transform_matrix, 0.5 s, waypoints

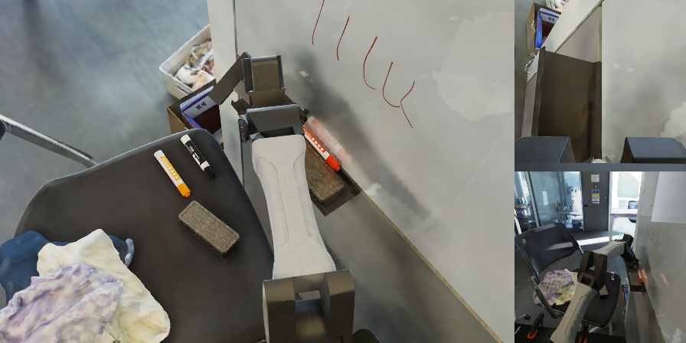R 510 -338 148, 49 -51 -70, 0 -81 59, 11. Camera 150 1 829, 40 -28 -87, -57 -82 0
matrix: 0.871 0.001 0.491 0.510 0.291 -0.807 -0.514 -0.338 0.396 0.591 -0.703 0.148; gripper: 0.011

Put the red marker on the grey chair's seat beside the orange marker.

matrix: 0.857 -0.008 0.515 0.510 0.305 -0.798 -0.520 -0.337 0.415 0.603 -0.681 0.165; gripper: 0.000
